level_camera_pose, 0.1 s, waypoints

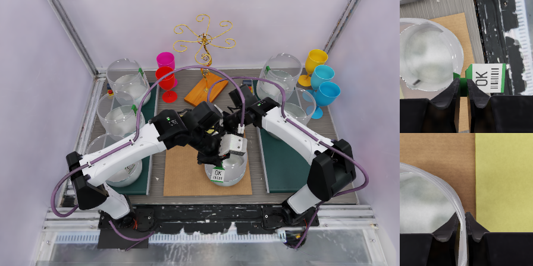R 55 795 440, -68 73 5, 1 -6 100, 8. L 46 705 294, 66 74 -15, -19 -3 -98, 8. Camera 955, -2 87 49, 100 2 0
R514699360432573505501494600008 L511676324566574485481497402008

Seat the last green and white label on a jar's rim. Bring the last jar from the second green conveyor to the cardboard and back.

R512699361430571505499491600000 L512679326566575488484498401000
